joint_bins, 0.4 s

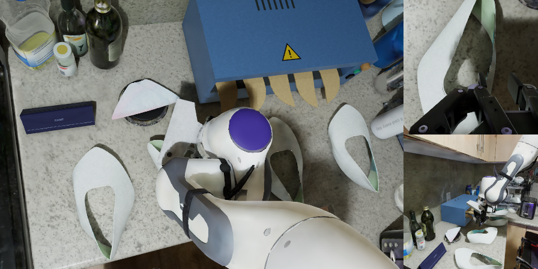R joints 6 10 -5 -144 3 163 105, 506 8 109, 15 2 -99, 94 -31 14, 33. Camera 301 203 953, 27 -23 -94, -6 -97 22

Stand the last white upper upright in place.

136 131 126 130 116 133 135 93
